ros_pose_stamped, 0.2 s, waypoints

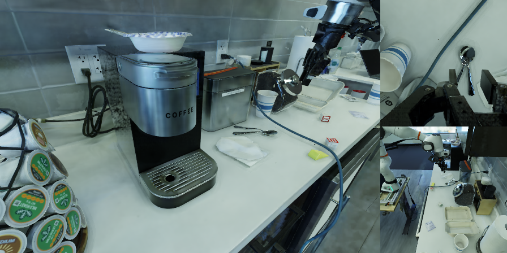R 625 -36 225, 17 2 -99, -66 75 -10, 34. Camera 334 633 387, 72 -50 -49, -56 -83 1
pose: {position: {x: 0.6251, y: -0.0364, z: 0.2247}, orientation: {x: -0.356, y: 0.931, z: -0.021, w: 0.083}}
gripper: {position: 0.0336}

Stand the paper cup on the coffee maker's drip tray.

pose: {position: {x: 0.7109, y: -0.0719, z: 0.2007}, orientation: {x: -0.435, y: 0.891, z: -0.094, w: 0.087}}
